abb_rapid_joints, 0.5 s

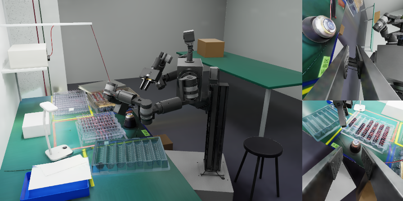R joints 163 -112 38 104 44 -107 -141, 401 29 271, 38 57 -73, 84 -55 1, 34. L joints 7 60 -15 -57 -140 91 5, 459 199 192, -35 -80 -48, -36 -36 86, 11. Torso joints 492. Base. Camera 139 1908 865, 10 -93 -34, -99 -11 0
T_ROB_R: MoveAbsJ [163.5,-112.4,38.4,103.9,43.5,-107.4,-141.3], vmax, fine, tool0;
T_ROB_R: g_MoveTo 33.6;
T_ROB_L: MoveAbsJ [7.3,60.4,-14.6,-56.5,-139.8,91.1,5.0], vmax, fine, tool0;
T_ROB_L: g_MoveTo 10.9;
Set_torso [491.9];
Set_base [0.0,0.0,0.0];

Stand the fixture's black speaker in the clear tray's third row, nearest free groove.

T_ROB_R: g_MoveTo 32.7;
T_ROB_L: g_MoveTo 9.7;
Set_base [20.9,13.1,0.0];
